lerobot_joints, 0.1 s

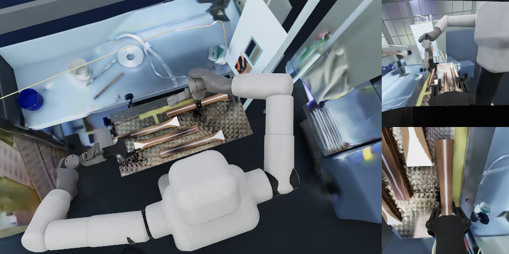R joints 99 21 -128 -81 50 42 44, 444 -111 13, 0 0 -100, 100 2 0, 32. L joints -87 78 130 -91 -88 -42 -76, 306 202 165, 1 -100 0, -100 -1 0, 49. Camera 48 52 1229, 23 -8 -97, -30 -95 1
{"right_j1.pos": 99.4, "right_j2.pos": 20.7, "right_j3.pos": -127.9, "right_j4.pos": -81.0, "right_j5.pos": 50.1, "right_j6.pos": 42.2, "right_j7.pos": 44.4, "right_grip.pos": 44, "left_j1.pos": -86.9, "left_j2.pos": 77.5, "left_j3.pos": 129.6, "left_j4.pos": -91.0, "left_j5.pos": -88.1, "left_j6.pos": -41.9, "left_j7.pos": -75.9, "left_grip.pos": 68}

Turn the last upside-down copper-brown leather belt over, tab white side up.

{"right_j1.pos": 99.4, "right_j2.pos": 20.7, "right_j3.pos": -127.9, "right_j4.pos": -81.0, "right_j5.pos": 50.1, "right_j6.pos": 42.3, "right_j7.pos": 44.3, "right_grip.pos": 0, "left_j1.pos": -86.9, "left_j2.pos": 77.5, "left_j3.pos": 129.6, "left_j4.pos": -91.0, "left_j5.pos": -88.1, "left_j6.pos": -41.9, "left_j7.pos": -75.9, "left_grip.pos": 69}
